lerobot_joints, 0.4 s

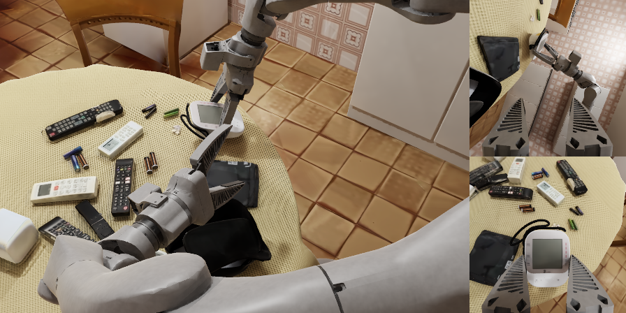R joints 8 -21 -90 -48 46 -52 40, 684 -106 63, 22 26 -94, 79 -62 1, 109. L joints -13 55 126 -67 -148 63 -47, 480 67 203, 12 -98 -16, 35 -11 93, 119. Camera 90 507 865, 44 -50 -75, -75 -66 0
{"right_j1.pos": 8.3, "right_j2.pos": -20.7, "right_j3.pos": -89.8, "right_j4.pos": -47.9, "right_j5.pos": 46.4, "right_j6.pos": -51.6, "right_j7.pos": 39.8, "right_grip.pos": 91, "left_j1.pos": -12.5, "left_j2.pos": 54.6, "left_j3.pos": 126.1, "left_j4.pos": -67.2, "left_j5.pos": -147.6, "left_j6.pos": 63.4, "left_j7.pos": -46.8, "left_grip.pos": 99}

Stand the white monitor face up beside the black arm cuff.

{"right_j1.pos": 7.4, "right_j2.pos": -19.7, "right_j3.pos": -90.0, "right_j4.pos": -46.0, "right_j5.pos": 46.1, "right_j6.pos": -50.4, "right_j7.pos": 40.0, "right_grip.pos": 58, "left_j1.pos": -12.5, "left_j2.pos": 54.6, "left_j3.pos": 126.1, "left_j4.pos": -67.2, "left_j5.pos": -147.6, "left_j6.pos": 63.4, "left_j7.pos": -46.8, "left_grip.pos": 100}
